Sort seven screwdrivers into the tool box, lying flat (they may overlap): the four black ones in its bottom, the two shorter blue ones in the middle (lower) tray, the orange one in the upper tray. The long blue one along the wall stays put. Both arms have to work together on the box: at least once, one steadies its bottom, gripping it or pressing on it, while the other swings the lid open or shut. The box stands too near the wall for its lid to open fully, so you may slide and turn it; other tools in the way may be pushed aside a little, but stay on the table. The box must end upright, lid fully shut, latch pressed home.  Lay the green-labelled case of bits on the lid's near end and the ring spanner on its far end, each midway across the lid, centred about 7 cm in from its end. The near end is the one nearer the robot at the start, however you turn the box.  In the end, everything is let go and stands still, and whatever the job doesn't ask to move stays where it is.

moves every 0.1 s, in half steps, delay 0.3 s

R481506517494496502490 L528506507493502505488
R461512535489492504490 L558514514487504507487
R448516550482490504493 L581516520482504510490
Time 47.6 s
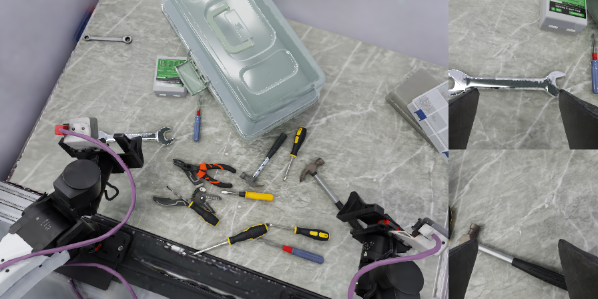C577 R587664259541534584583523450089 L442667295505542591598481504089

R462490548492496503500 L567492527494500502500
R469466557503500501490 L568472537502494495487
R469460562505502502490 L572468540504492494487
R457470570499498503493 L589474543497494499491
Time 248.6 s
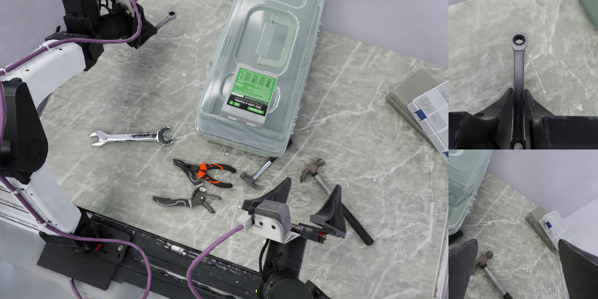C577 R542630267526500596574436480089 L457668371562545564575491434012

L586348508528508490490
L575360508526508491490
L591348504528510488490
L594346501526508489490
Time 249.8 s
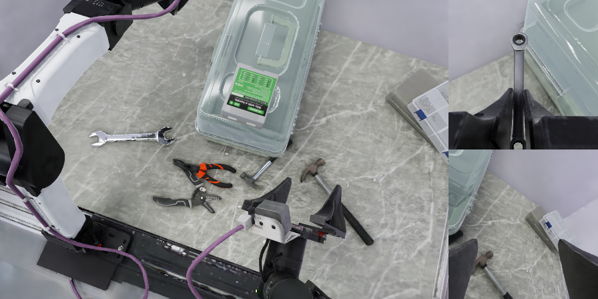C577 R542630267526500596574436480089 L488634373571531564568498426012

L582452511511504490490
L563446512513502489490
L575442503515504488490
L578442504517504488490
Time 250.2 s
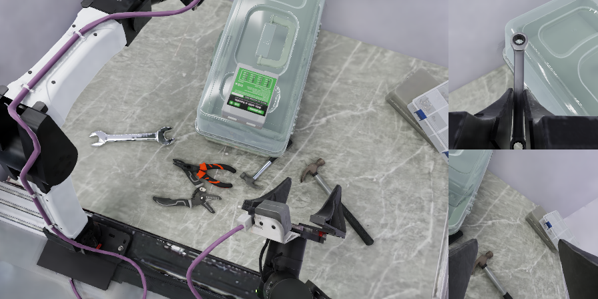C577 R542630267526500596574436480089 L499631372573530562566497425012

L589442511519504487490
L566448513517504488490
L573454508517504488490
L575454508517504488490
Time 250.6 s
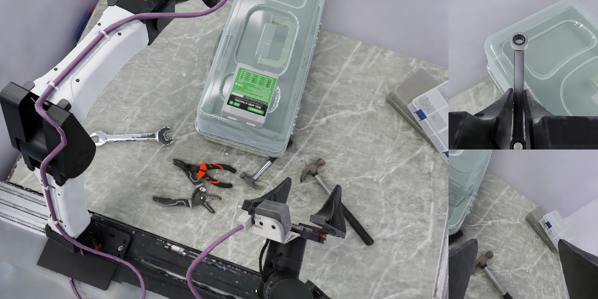C577 R542630267526500596574436480089 L510631372574529560564497423012

L588446509518506485490
L565444511518504485490
L562456508514502486490
L551464507513500489490
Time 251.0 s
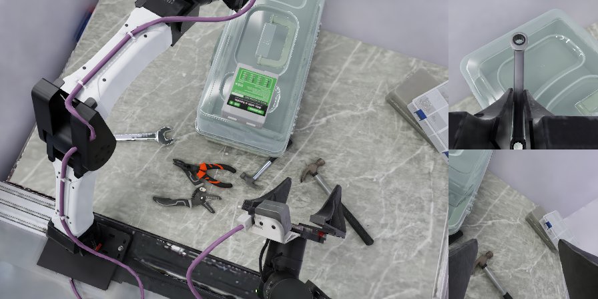C577 R542630267526500596574436480089 L522633373576527559562497421012

L544462512513500489490
L533474510511500490490
L525486504510500492490
L516488503508500493490
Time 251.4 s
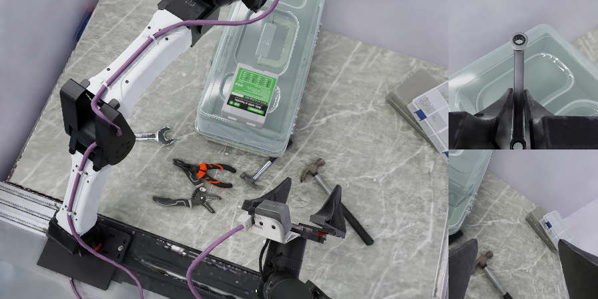C577 R542630267526500596574436480089 L531634374578525558560498420012

L516494503508500493490
L515502501508502493490
L513508502508502493490
L513514500506502494490
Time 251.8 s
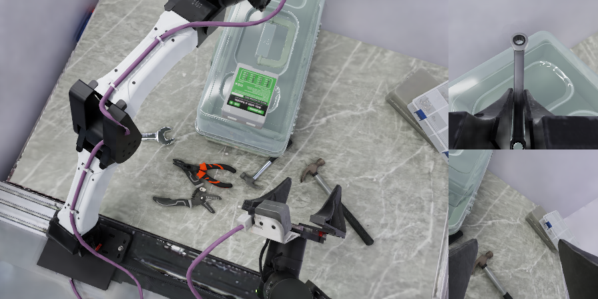C577 R542630267526500596574436480089 L533634375577523559561499421012

L509520497
L506524494
L504524492
L503522490
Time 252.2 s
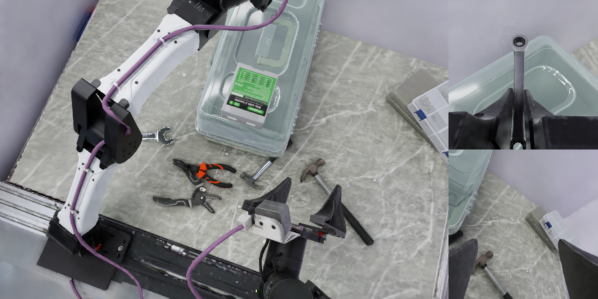C577 R542630267526500596574436480089 L534634376578519560561500421012

L503522490494502502490
L503520490494502502490
L503520490494502502490
L503520490494502502490
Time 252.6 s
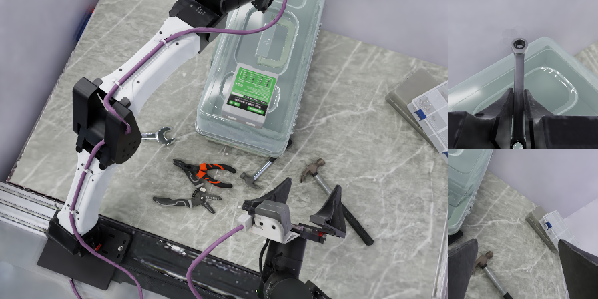C577 R542630267526500596574436480089 L535635376578516560561501421012

L503520490494502502490
L503520490494502502490
L503520490492502503490
L501520491492502503490
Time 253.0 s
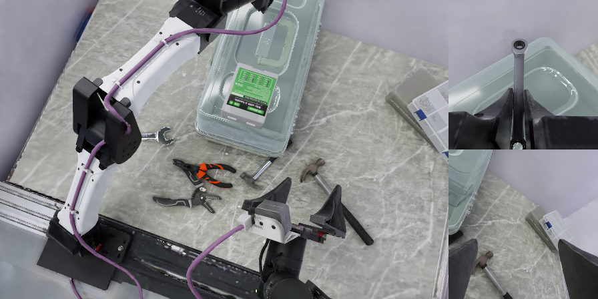C577 R542630267526500596574436480089 L535635377578516560561501421012

L501518491492502503490
L501518491492502503537
L503518490492502503537
L501514491494502502533
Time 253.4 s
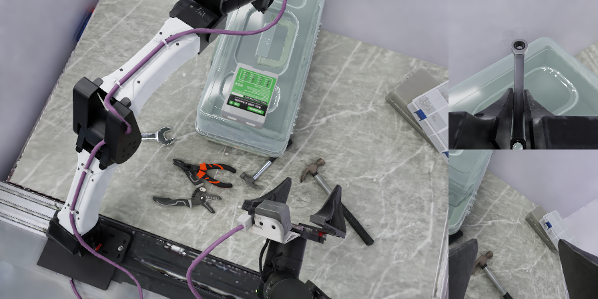C577 R542630267526500596574436480089 L535635377578516561561501421012

L502512489495504504500
L502512489495504504500
L502512489495504504500
L502512489495504504500
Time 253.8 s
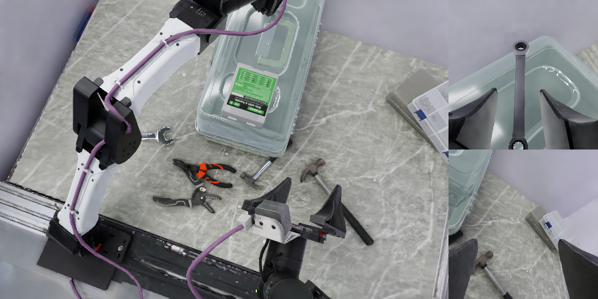C577 R542630267526500596574436480089 L535636377578516561562500421047

L497494486495504504500
L494476483495504504500
L486458477495504504500
L480440473497504503500
L458420460
L440400449
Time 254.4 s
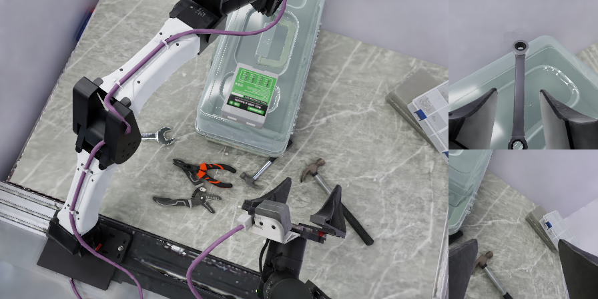C577 R542630267526500596574436480089 L534636376578517561562500421048

L424382440507504495500
L419364439512504492500
L438366469519502487500
L436354474522500484500
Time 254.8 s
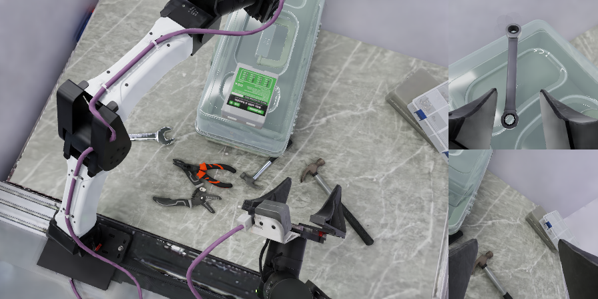C577 R542630267526500596574436480089 L530635369577526558561497421048

L436350470524502483500
L450374471523502486500
L465380485524502485500
L483388500526502484500
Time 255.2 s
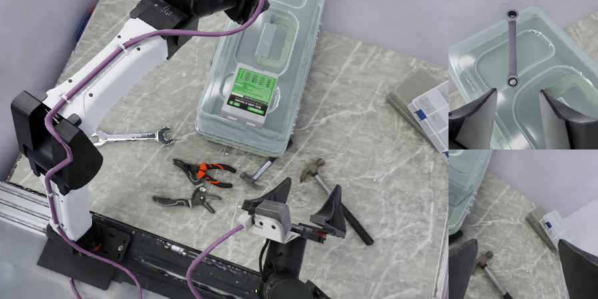C577 R542630267526500596574436480089 L520629362577530557561495421048

L493408505524504485500
L494418506523502488500
L494418506523502488500
L493418509523502488500
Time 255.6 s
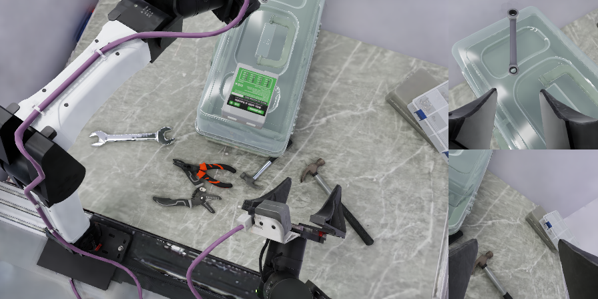C577 R542630267526500596574436480089 L516624358577529557561495421048

L494422508521500488500
L498432507520500491500
L501452504514500493500
L505472502509502497500
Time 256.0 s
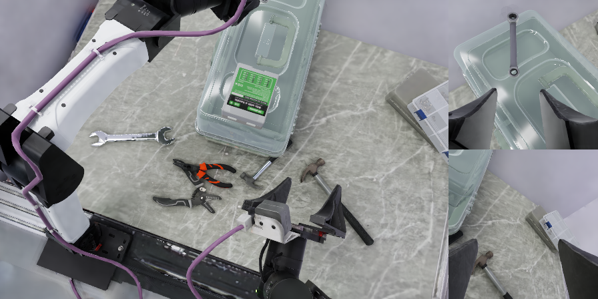C577 R542630267526500596574436480089 L515621359578526557560495420048

L505492502
L503504501
L503512501
L503518501
